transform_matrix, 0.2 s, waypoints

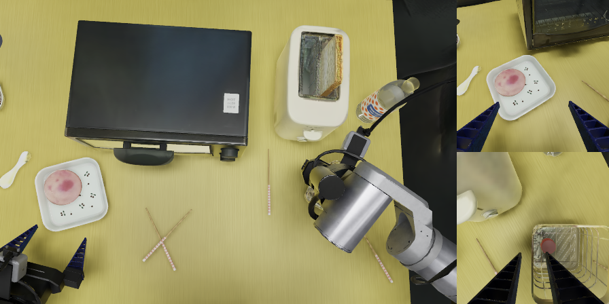R 368 -240 92, 29 -16 -94, -46 -89 0, 36. L 241 321 111, 78 -21 -59, -25 -97 1, 103. Camera 300 3 872, 15 -4 -99, 0 -100 4
right matrix: 0.837 -0.463 0.294 0.368 -0.435 -0.887 -0.156 -0.240 0.333 0.003 -0.943 0.092; gripper: 0.036
left matrix: 0.569 -0.253 0.782 0.241 -0.141 -0.967 -0.211 0.321 0.810 0.010 -0.586 0.111; gripper: 0.103

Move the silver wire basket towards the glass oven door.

right matrix: 0.837 -0.461 0.295 0.368 -0.434 -0.887 -0.155 -0.240 0.333 0.002 -0.943 0.092; gripper: 0.000
